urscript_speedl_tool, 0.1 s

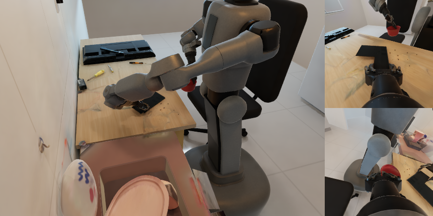R 195 693 1252, 11 69 -71, -87 -28 -40, 7. L -100 738 1080, 37 65 66, 80 14 -59, 75. Camera 754, 0 57 82, 100 0 0

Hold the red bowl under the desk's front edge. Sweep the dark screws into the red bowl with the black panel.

speedl(in_tool([0.000, 0.000, 0.000, 0.00, 0.00, 0.00]), a=5) # right
rq_move(255) # right
speedl(in_tool([-0.011, 0.003, 0.006, 0.00, 0.00, 0.00]), a=5) # left
rq_move(171) # left
